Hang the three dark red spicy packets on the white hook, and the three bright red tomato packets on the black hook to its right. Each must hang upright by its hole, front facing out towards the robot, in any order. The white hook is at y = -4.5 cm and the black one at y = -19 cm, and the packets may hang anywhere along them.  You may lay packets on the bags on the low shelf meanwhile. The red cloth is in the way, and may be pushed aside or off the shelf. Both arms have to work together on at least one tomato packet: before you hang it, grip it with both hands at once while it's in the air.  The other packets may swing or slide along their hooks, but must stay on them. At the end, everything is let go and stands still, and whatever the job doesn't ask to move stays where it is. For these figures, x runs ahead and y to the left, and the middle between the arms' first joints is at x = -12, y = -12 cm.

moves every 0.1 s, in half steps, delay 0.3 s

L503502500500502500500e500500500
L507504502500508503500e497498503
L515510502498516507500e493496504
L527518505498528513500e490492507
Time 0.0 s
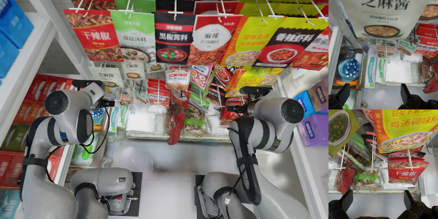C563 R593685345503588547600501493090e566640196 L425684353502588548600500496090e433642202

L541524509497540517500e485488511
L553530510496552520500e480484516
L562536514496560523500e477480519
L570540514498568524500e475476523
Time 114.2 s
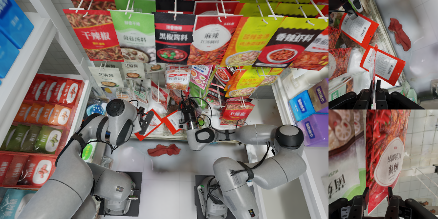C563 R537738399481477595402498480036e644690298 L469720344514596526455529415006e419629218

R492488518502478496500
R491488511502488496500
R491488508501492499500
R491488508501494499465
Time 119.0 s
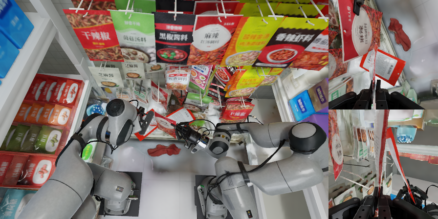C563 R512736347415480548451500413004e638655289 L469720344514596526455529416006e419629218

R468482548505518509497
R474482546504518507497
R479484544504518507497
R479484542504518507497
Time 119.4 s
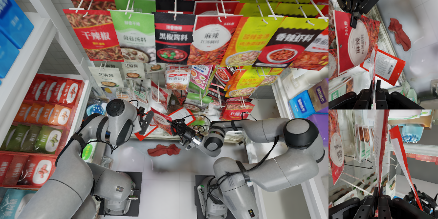C563 R506735353417479552447500415004e637660295 L469720344514596526455529416006e419629218

R479484536504516507497
R480484535504516507497
R480484535504516507497
R482484536505516506497
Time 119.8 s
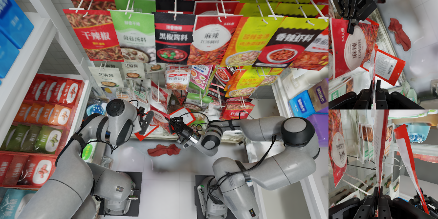C563 R504735357419479555444500417004e637663298 L469720344514596526455529416006e419629218

R485484531504514507497
R488484525503514506497
R491484522503512506497
R494484520503512506497
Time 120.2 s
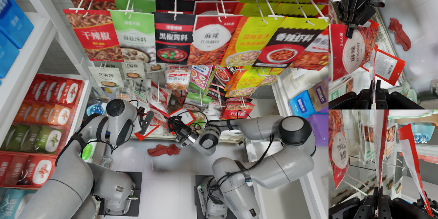C563 R502735359421479557442500419004e637665300 L469720344514596526455529416006e419629218

R494484517503510506497
R494484517503510506497
R494484514504510507497
R497488511503508506497
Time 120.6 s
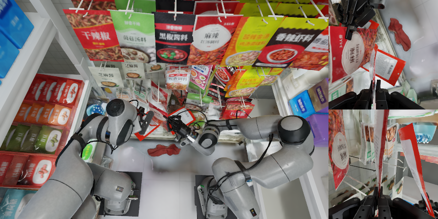C563 R501735360421479558441500420004e637666301 L469720344514596526455529416006e419629218

R498492507501506504497
R501496504
R504498502
R507500499
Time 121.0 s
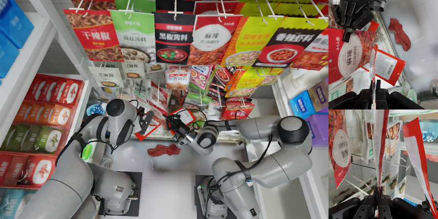C563 R500734362424477560438500422004e638669302 L469720344514596526455529416006e419629218

R506502497
R506502497
R506502497
R506502497
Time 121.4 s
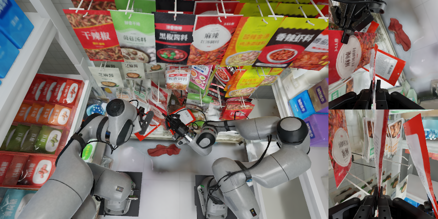C563 R500733363425476561437499422004e638672302 L469720344514596526455529416006e419629218

R504502496
R503502494
R502502493
R502500493
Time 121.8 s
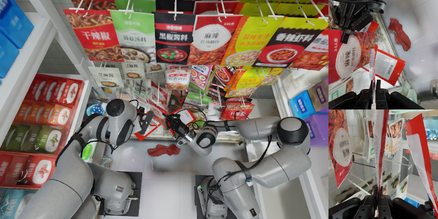C563 R500733363425476562437499423004e638672302 L469720344514596526455529416006e419629218

R502500493
R500498494
R499498496
hold
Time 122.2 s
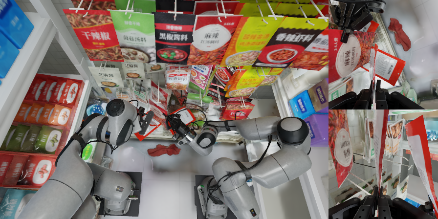C563 R500734363425476562437500423004e638671302 L469720344514596526455529416006e419629218

hold
hold
hold
hold
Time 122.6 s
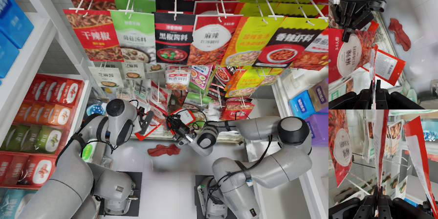C563 R500734362425476561437500422004e638670302 L469720344514596526455529416006e419629218

hold
hold
hold
hold
